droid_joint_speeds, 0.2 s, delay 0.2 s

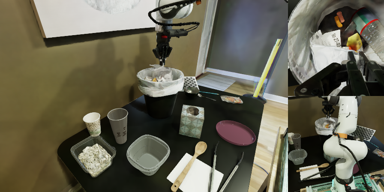R joints -23 33 26 -79 -13 108 10, 703 -50 344, -1 2 -100, 14 99 2, 9. Camera 207 601 566, 62 -62 -47, -72 -70 -3

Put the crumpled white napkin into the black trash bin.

[-0.02, 0.07, -0.09, -0.17, -0.02, 0.26, -0.06, 1.00]
